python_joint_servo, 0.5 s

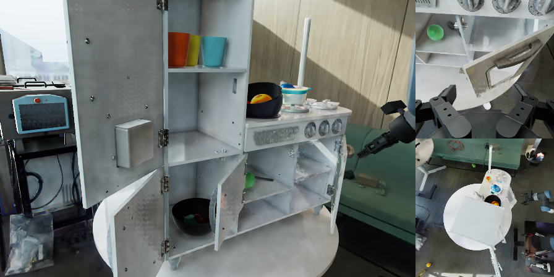R joints -269 -43 127 -186 -50 -70, 297 -489 367, 64 -17 -75, -25 -97 0, 85. Camera 175 471 638, 59 -76 -28, -78 -62 3
arm.servo_j([-4.701, -0.758, 2.218, -3.254, -0.878, -1.221])
arm.gripper.move(0.085)

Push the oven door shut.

arm.servo_j([-4.718, -0.735, 2.227, -3.288, -0.863, -1.237])
